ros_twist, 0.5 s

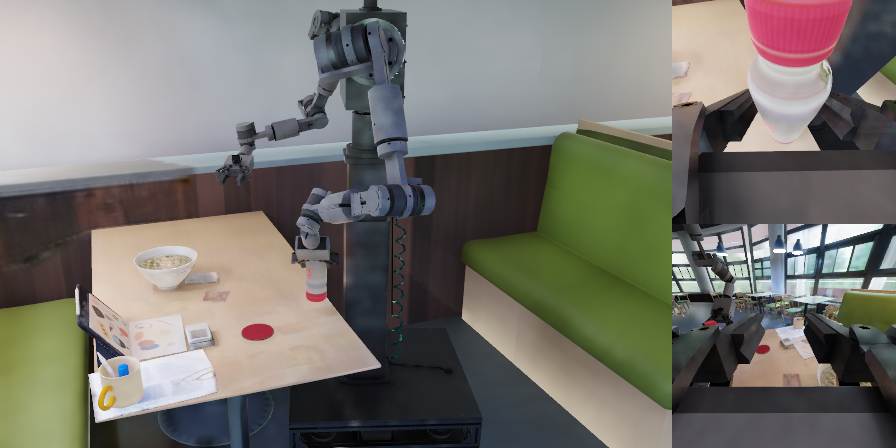R 491 -131 341, 9 99 -10, 100 -9 0, 44. L 211 171 167, -6 -76 -64, -100 8 0, 62. Base. Camera 226 1920 934, -4 -94 -34, -100 4 0

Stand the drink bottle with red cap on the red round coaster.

right_twist: {linear: {x: 0.000, y: 0.000, z: 0.000}, angular: {x: 0.00, y: 0.00, z: 0.00}}
right_gripper: {position: 0.045}
left_twist: {linear: {x: 0.269, y: 0.148, z: -0.049}, angular: {x: 0.02, y: 0.02, z: 0.82}}
left_gripper: {position: 0.056}
cmd_vel: {linear: {x: 0.000, y: 0.000}, angular: {z: 0.000}}
